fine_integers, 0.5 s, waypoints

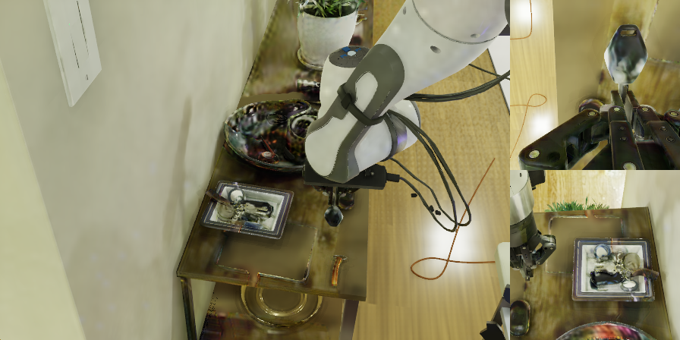R 437 -358 65, 0 -18 -98, 100 6 -1, 8. Camera 448 501 803, 13 -77 -62, -99 -17 0
43748,-35787,6514,20699,21895,-1942,829

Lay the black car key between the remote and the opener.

40836,-35271,4685,20407,22290,-1476,19
